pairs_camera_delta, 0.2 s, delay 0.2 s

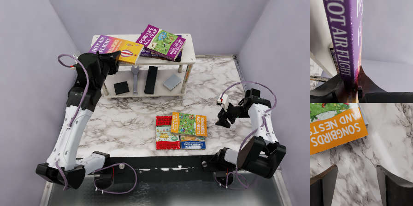R 342 77 901, -60 12 79, 44 -78 45, 65. L -154 -198 688, 11 -77 63, 4 -63 -78, 13. Camera 945, 0 -49 -87

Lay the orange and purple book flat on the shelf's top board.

R: position x=+0 y=+0 z=+0 rotation rx=+0.0 ry=-0.1 rz=+0.0 grip=+1 | L: position x=-33 y=-48 z=+30 rotation rx=+1.9 ry=-6.5 rz=-13.7 grip=-13
